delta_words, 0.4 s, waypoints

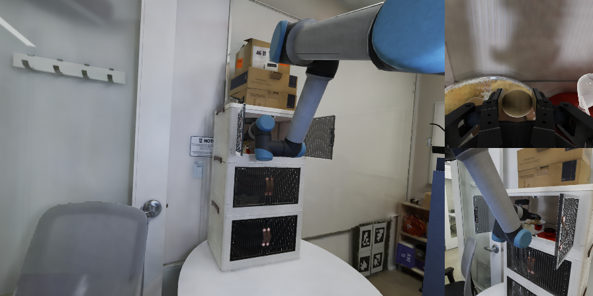R 135 -25 1039, -16 26 95, 98 -7 19, 38. Camera 628, 0 3 100, 100 -6 0

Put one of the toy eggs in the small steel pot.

R right 1 up 7 away 1 tipaway 1 close 38
